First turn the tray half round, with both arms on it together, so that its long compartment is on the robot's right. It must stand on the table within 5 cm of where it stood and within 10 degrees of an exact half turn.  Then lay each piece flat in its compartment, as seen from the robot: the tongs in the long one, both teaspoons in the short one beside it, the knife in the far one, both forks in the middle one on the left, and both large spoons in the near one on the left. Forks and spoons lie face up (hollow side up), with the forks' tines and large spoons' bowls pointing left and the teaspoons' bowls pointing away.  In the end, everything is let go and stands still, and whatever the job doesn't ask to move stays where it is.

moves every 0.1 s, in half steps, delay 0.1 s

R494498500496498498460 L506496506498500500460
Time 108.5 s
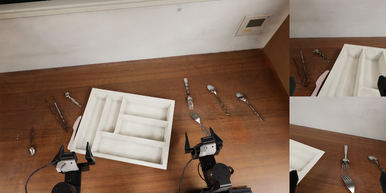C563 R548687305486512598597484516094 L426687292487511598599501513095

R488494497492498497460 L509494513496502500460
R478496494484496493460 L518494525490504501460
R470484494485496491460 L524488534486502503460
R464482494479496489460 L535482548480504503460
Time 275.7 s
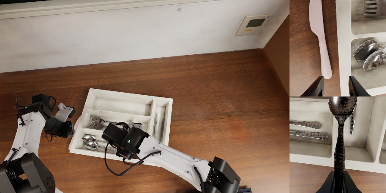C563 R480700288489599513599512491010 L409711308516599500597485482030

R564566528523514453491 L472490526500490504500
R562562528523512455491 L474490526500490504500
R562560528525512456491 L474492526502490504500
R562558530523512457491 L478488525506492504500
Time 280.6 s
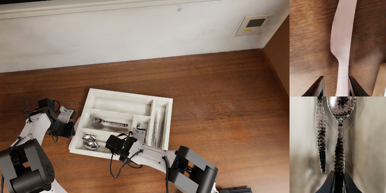C563 R489727293513596525598490485010 L404727313511599504599489492027

R510510499 L516540475484502495494
R508506499 L516540475484502495494
R504504500 L516540475484502495494
L516534477486502495494
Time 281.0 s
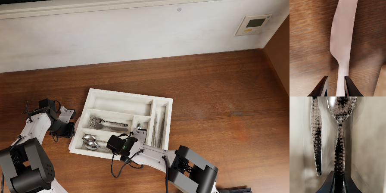C563 R490728293514596525598489485010 L405728312512599502599488492018

L511524481490500497494
L509524481490500497495
L507524480490500497495
L505524480490500499495
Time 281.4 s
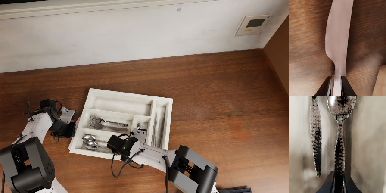C563 R490728293514596524598489486010 L406729312513599502599487491010

L505524480490500499495
L503526480490500499495
L503526480490500501500
L503526480490500499500
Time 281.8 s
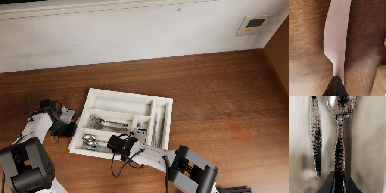C563 R490728293514596524598489486010 L406729312513599502599487491000

L503526480490500499500
L503526480490500499500
R500500500498500500514 L503526480490500499500
R500500500498500500511 L503526480490500499500
R500500500500500500505 L503526480490500499500
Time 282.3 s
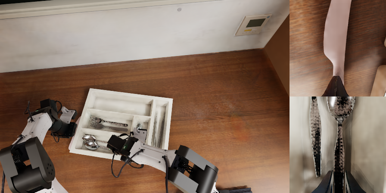C563 R490728293514596524598490485018 L406729312513599502599487491000

L503526480490500499500
L503526480490500499500
L503526480490500499500
L503526480490500499500
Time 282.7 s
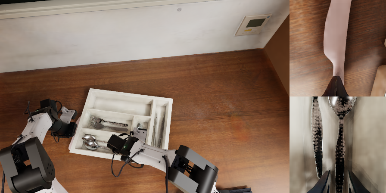C563 R490728293513596524598490485021 L406729312513599502599487492000

L503526480490500499500
L503526480490500499500
L503526480490500499500
L503526480490500499500
L503526480490500499500
L503526480490500499500
L503526480490500499500
L503526480490500499500
L503526480490500499500
L503526480490500499500
L503526480490500499500
L503526480490500499500
R492482503 L503510486490500499500
R483466507 L502496494490500499500
R480438505 L500492498492500499500
R476418504 L498488502
R474418504505502508500 L495486508
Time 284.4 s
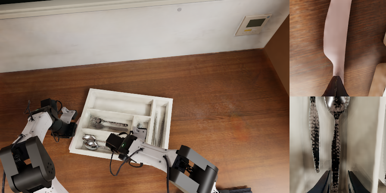C563 R491724292518596522598485486021 L407728311514599499599485492000

R472406506511496515500 L495486512
R473394508517490519500 L493486514
R489388513521484521500 L493486514
R503388518523480520500 L493486514
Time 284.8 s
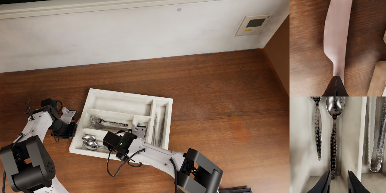C563 R490715292516596524598487488021 L407729311515599497599485492000

R531408518523476516500 L493486512
R559432518521474509500 L493486514
R575454519520472505500 L495488510504500502530
R576460525522472507500 L497492508502500502530
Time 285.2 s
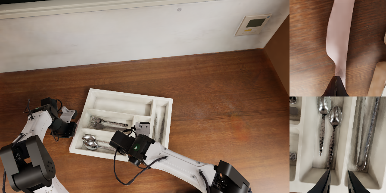C563 R495703293505594534600496499021 L406728312514599497599486492007

R577466523524470508500 L500496502502500500531
R579468521524468506500 L500496502502500500515
R579470519522466504536 L500498502502500500519
R577474517522464506536 L504498502502500498513
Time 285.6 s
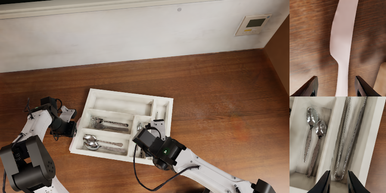C563 R509699297495589544599500510030 L405727312512599497599488492046

R569476515520462507517 L506498502502500496506
R568480509518460507500 L506498502
R562480508518458507500 L506498502
R558480506518456507500 L506498502
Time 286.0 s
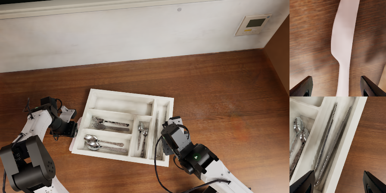C563 R524696302487584553598502521056 L405727312512599497599488492055

R552478506520452507500 L506498500
R546476505519450509500 L504498500
R542474505521448511500
R536470504523448512500
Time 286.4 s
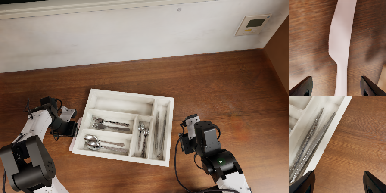C563 R539694304479579558595502532056 L406727312513599497599487492055

R532464504523448514500
R530458504525448514500
R506458504523456512500
R501438514529458510500
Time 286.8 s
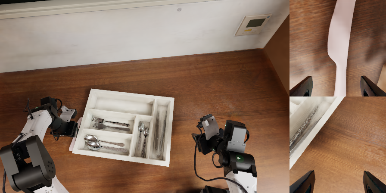C563 R550694305468576557589505545056 L406727312513599498599486492055

R507432515529464510500
R517430521530470508500
R505440518528474506500
R499440514524480504500
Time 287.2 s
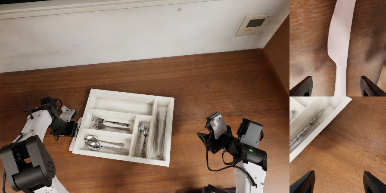C563 R554690306458572556583506555056 L406727312513599498599486492055

R497440512520486503500
R501440514518490503500
R501444512516492505500
R501448510516492505500
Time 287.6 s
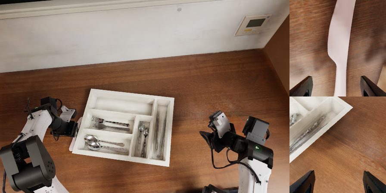C563 R555686307455569556580504560056 L406727312513599498599486492055

R501450510516492505500
R501450512516492505500
R499452512514494503500
R497456510514494503500
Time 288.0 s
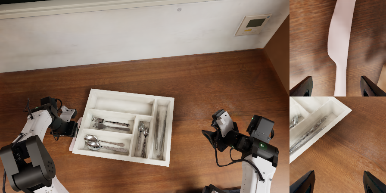C563 R557684307454568556579504561056 L406727312513599498599486492055

R495462508514496503500
R495466508512496505500
R495466508512496505500
R495466508512498505500
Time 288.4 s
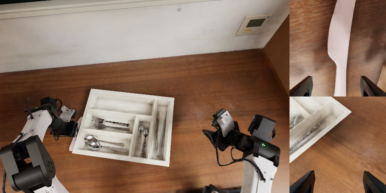C563 R557683307453568556579503562056 L406727312513599498599486492055

R493466508512498505500
R494472506510498505500
R496480504506498502500
R498486502
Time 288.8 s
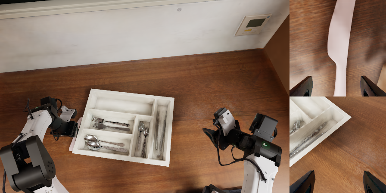C563 R557680308451565558578502563056 L406727312513599498599486492055

R498494500
hold
hold
hold
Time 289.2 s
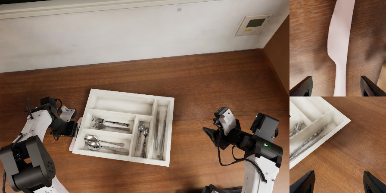C563 R556678308451564559578501563056 L406727312513599498599486492055

hold
L498500500500500500495
L498500500500500502495
L500506496500500502494
L501510492500500504494
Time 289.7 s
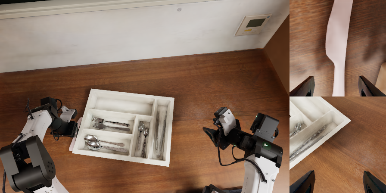C563 R556678308451564559578502563056 L407727312514599497599485492050

L501514492500500506494
L500516494500500506494
L500516494499500508494
L500516496499502508494
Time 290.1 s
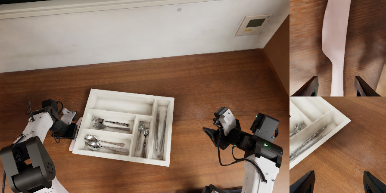C563 R556678308451564559578502563056 L407729310514599498599486492042

L502516496499502508494
L500516496497502508494
L500518498498500506495
L502518498
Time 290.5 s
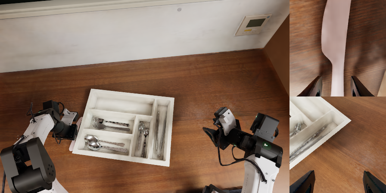C563 R556678308451564559578502563056 L407730310511599499599489492033

L502518498
L502518498
L504518498496502502495
L504518498496502502495
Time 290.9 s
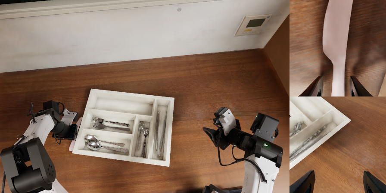C563 R556678308451564559578501563056 L407730310511599500599489492031

L504518496494502502494
L504516496494502502494
L504516496496502500494
L502516496496500500494
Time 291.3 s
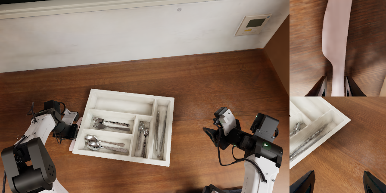C563 R556678308451565559578501563056 L407730310509600499599491492022

L502514494496500498494
L504514494494500498494
L504514494496500496494
L506514494496500496495
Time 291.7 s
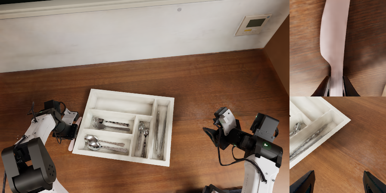C563 R556678308451565559578501563056 L406730311508600500599492491015

L506514494496500496495
L506512494496500496495
L506514494496500496495
L506512494496500496507
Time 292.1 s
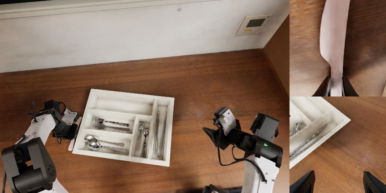C563 R556678308451565559578501563056 L406730311508600500599492491014

L506512494496500496500
L506514494496500496500
L506514494496500496500
L506514494496500496500
L506512494496500496500
L506514494496500496500
L506512494496500496500
L506514494496500496500
L506514494496500496500
L506512494496500496500
L506514494496500496500
L506514494496500496500
L502494502496500496500
L499476512496500496500
L495430516
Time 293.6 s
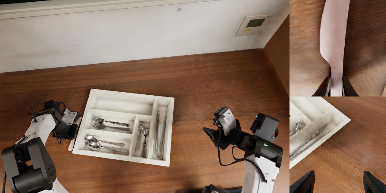C563 R556678308451565559578501563056 L407730310508600499599491492014

L489382517
L486352531512500505500
L483336541520500507500
L500348552523512510500
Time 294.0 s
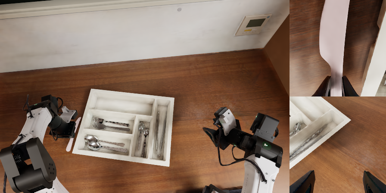C563 R556678308451565559578501563056 L408719308513598488599486493014

L518366559525524510500
L534404560523536510500
L536430557522544507500
L532450552518548507500
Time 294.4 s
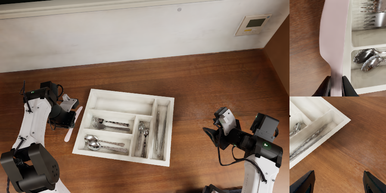C563 R556678308451565559578501563056 L413704316510599494597488480014

L531464548514552507500
L529476546511554509500
L527480544511554509500
L525478544513554511500
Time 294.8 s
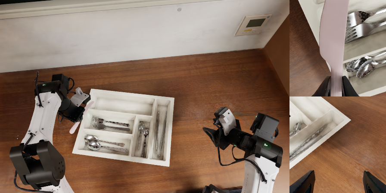C563 R556678308451565559578501563056 L422703323509599496589490456014

L523476544513554511500
L523476546513556511500
L523478548513556509500
L523480544513556509500
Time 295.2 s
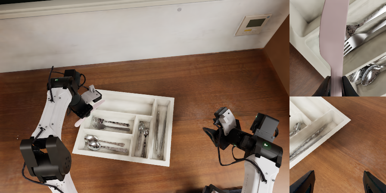C563 R556678308451565559578501563056 L429704329506600497574493433014

L523480544513556509500
L523478544513556509500
L523480546513556509500
L523482544513556509500
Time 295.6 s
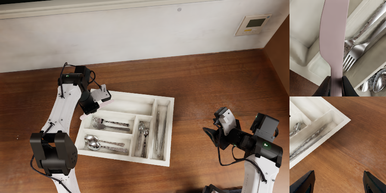C563 R556678308451565559578501563056 L435705335505600498554496416014

L525484544513556509500
L527484546513558509500
L529484548513558509500
L529488548513556509500
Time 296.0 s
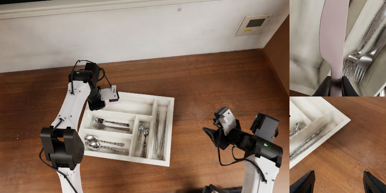C563 R556678308451565559578501563056 L442708340503600501529500404014

L531492548513556509500
L529504548511556509500
L527512546511556509500
L512526531509542509500
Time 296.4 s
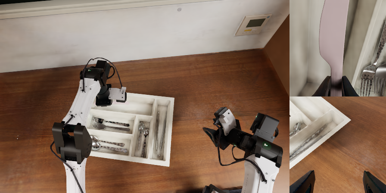C563 R556678308451565559578501563056 L450712347502600503502503400014

L497532518510526507500
L487542511508514505500
L484550503504508506500
L483538507506504504500
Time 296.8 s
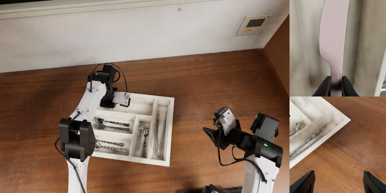C563 R556678308451565559578501563056 L453723349502600504489504401014

L483534507504502504500
L483524509504502504500
L485516515504502504500
L483510509
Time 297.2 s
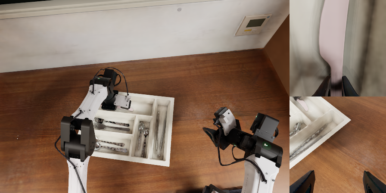C563 R556678308451565559578501563056 L453729350502600506488507401014

L484508505
L484508505
L484508505
L484508505500502506514
L484508505500502506512
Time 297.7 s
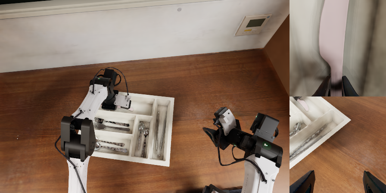C563 R556678308451565559578501563056 L453729350502600507488507401016

L488508499498502504506
L490508495
L492506493
L494506494
